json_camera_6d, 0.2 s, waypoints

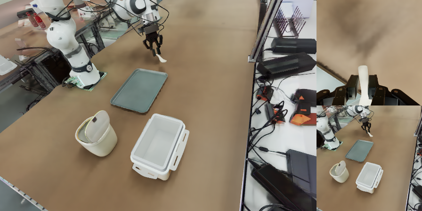R -11 -356 1046, 27 84 46, 90 -40 20, 17. Camera 645, -11 -64 -76
{"arm": {"position": [-0.011, -0.356, 1.046], "rotation": [-0.352, -0.362, 0.863, 0.896, -0.398, 0.198], "gripper": 0.017}}

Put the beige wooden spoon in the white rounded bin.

{"arm": {"position": [-0.015, -0.360, 1.040], "rotation": [-0.361, -0.363, 0.859, 0.892, -0.405, 0.204], "gripper": 0.000}}
